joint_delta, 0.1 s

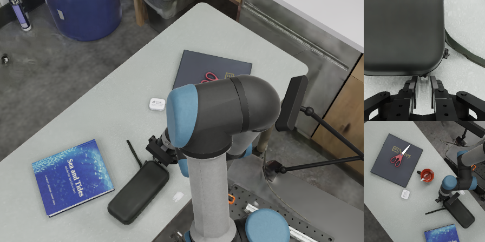R joints -225 -64 141 -173 -71 -129, 431 -125 34, 29 16 -94, 95 -11 28, 15. Camera 51 342 1304, 26 -43 -86, -85 -52 0

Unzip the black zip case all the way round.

R515489458603477440505
